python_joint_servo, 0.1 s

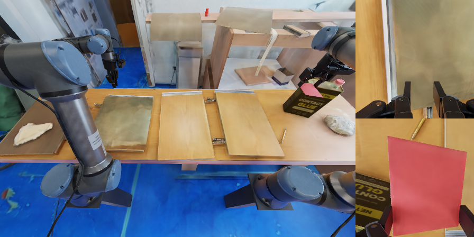R joints -103 -92 -96 -82 90 170, 467 -691 279, 1 0 -100, 5 100 0, 77. L joints -81 -119 -79 -87 95 98, 618 440 151, -26 6 -96, -97 1 26, 28. Camera -113 2 761, 59 1 -81, 1 -100 0
right.servo_j([-1.790, -1.610, -1.674, -1.424, 1.567, 2.961])
right.gripper.move(0.077)
left.servo_j([-1.409, -2.071, -1.375, -1.520, 1.663, 1.717])
left.gripper.move(0.028)

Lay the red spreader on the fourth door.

right.servo_j([-1.669, -1.479, -1.886, -1.345, 1.572, 3.083])
right.gripper.move(0.066)
left.gripper.move(0.027)
